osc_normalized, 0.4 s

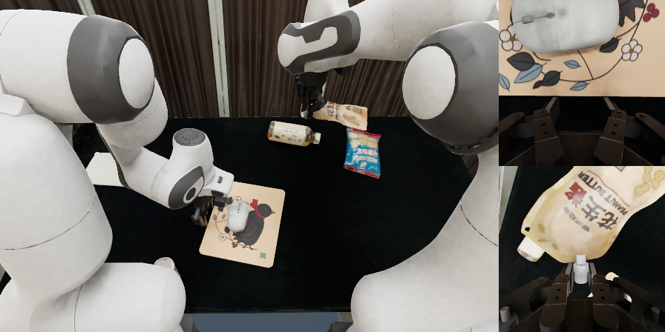R 583 -118 232, 0 1 -100, -90 -44 0, 18. L 351 172 17, 0 0 -100, -98 17 0, 52. Camera -123 20 825, 64 3 -77, 4 -100 0

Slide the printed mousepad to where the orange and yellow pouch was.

[0.000, 0.000, 0.000, 0.000, 0.000, 0.000, 0.99, -0.024, -0.087, -0.001, -0.009, -0.007, 0.015, -0.22]
